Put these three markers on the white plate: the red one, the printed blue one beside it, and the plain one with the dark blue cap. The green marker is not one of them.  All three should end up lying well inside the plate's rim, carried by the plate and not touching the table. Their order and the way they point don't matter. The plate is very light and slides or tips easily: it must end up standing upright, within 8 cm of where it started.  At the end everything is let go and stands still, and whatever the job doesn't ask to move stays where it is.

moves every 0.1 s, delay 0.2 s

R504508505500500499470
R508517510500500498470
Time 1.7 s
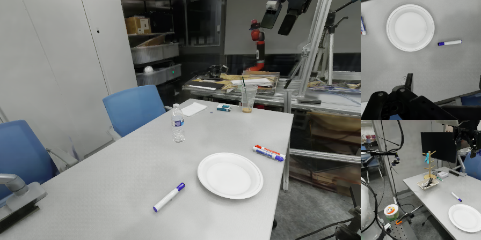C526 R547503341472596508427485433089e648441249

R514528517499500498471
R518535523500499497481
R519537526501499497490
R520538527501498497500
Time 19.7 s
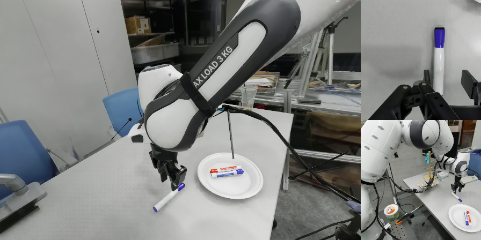C526 R484601342499600501570501429048e575475293

R498502498
hold
hold
hold
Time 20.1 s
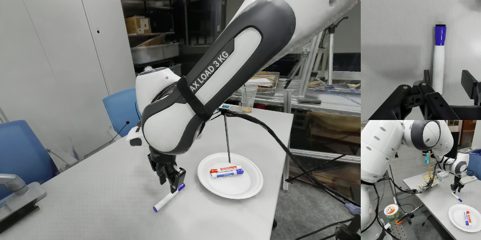C526 R483603341500600500572500430048e574476293

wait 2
R501509502
R501517504
R501518504
R500521505
R498520505
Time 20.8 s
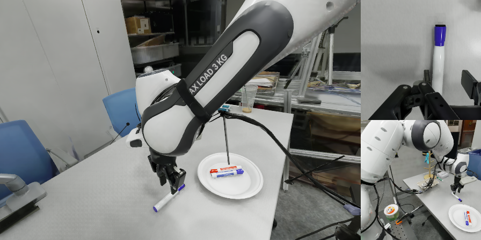C526 R483605341501600500572499430048e573477294

R496519506
R495517506
R495515506
R495511506
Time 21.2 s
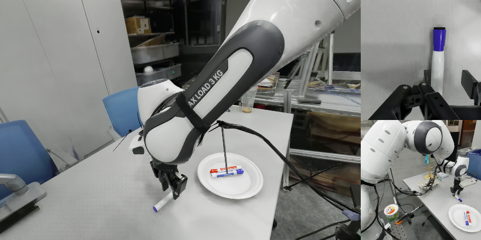C526 R484609341502600499572498430048e572480295

R496510506
R496510506
R496511506
R496510506
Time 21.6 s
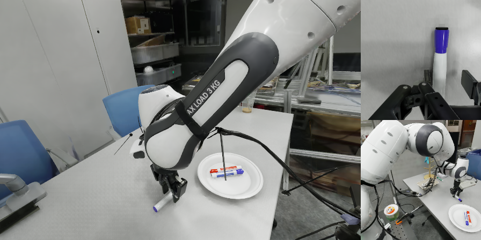C526 R484613341502600498572497430048e571482295

R497508506
R497505506
R497503506
R497502506
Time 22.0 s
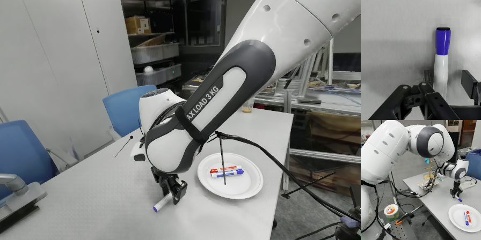C526 R484615341502600498572497430048e570483296

R497502506
R498502505
R499502503
hold
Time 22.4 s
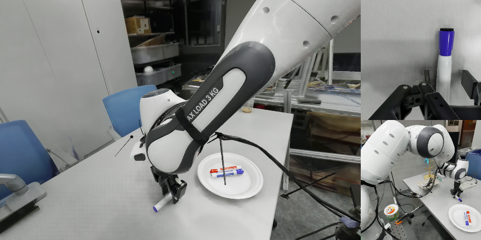C526 R483615341501600499572499430048e570483296

hold
hold
hold
hold
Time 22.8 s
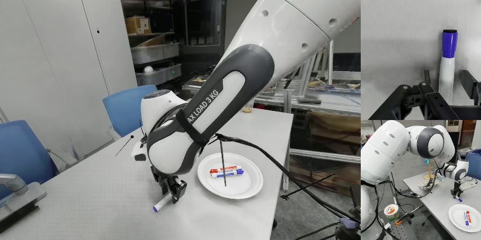C526 R483616342500600500572500430048e570484296

R501500500500501500460
R501500500500501500460
R501500500500501500460
R501500499500501500464
R500500499500501500474
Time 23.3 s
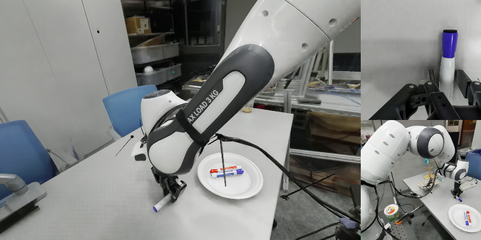C526 R483616342500600500572500430031e570484296

R500500499500501500482
R500500499500501500482
R500500499500501500482
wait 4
R501488499
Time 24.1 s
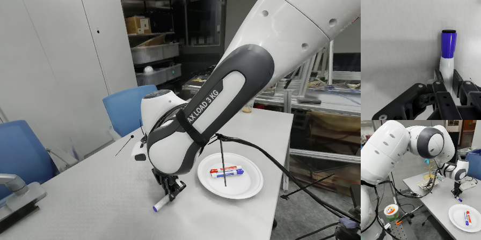C526 R483616342500600500571500430018e570484296

R501476499
R512456501500504500490
R524439503500508499490
R541445503499512498490
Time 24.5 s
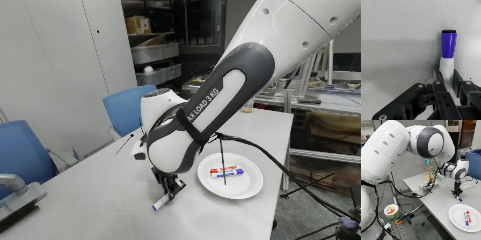C526 R482614343499600500571501429018e571482296

R554457502498514498490
R561471500497515498490
R551483497497512498490
R548489497497512499490
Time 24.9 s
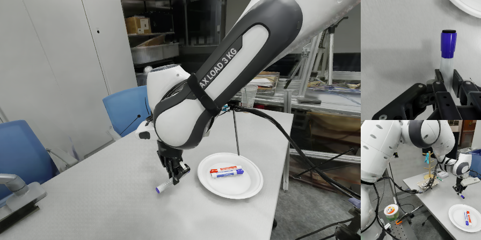C526 R487602346498600502564503423018e576474294

R547492498498513500490
R550494499498514501490
R542493499499512501490
R543492499499512501490
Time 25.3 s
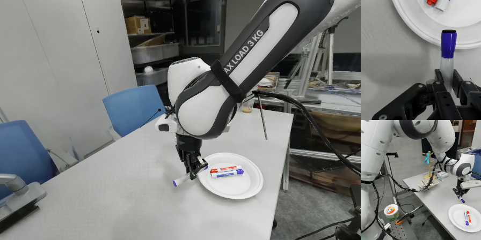C526 R502599348501600501553500415018e582466293

R544491499499513501490
R548491500499514501490
R541490500499512501490
R541497500499512502490
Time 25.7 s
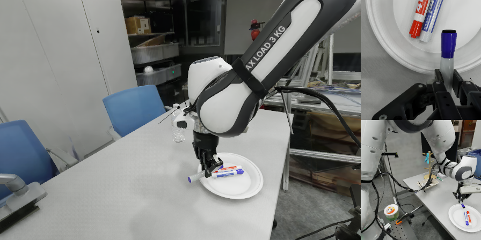C526 R516600350501600501540500408018e587462292

R540503500499513502490
R541508500499514502490
R534507499499512501490
R524510498499510501490
